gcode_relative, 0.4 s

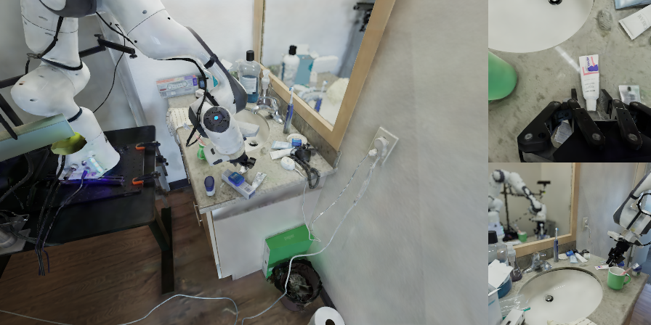R 540 -193 36, 28 37 -88, 78 -62 -2, 42. Camera 378 -809 658, 20 70 -69, 96 -26 1

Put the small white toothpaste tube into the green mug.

G91 G1 X-0.9 Y1.1 Z-5.4 A0.0 B0.0 C0.0 S41.9
